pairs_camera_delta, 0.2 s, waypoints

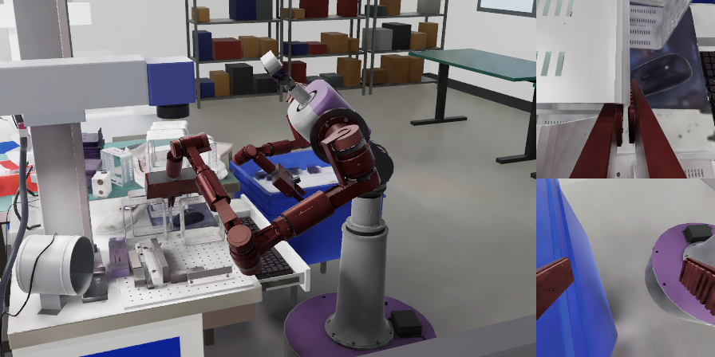R 144 78 2480, 73 63 27, 2 38 -93, 92. L -315 77 1941, -18 54 82, 95 -13 30, 3. Base. Camera 841, 0 -94 -34

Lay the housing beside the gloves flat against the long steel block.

R: position x=+0 y=+0 z=+0 | L: position x=+1 y=-3 z=-1 rotation rx=-0.3 ry=+0.1 rz=-0.4 grip=-3 | base forward=+0 left=+0 turn_left=+0.0
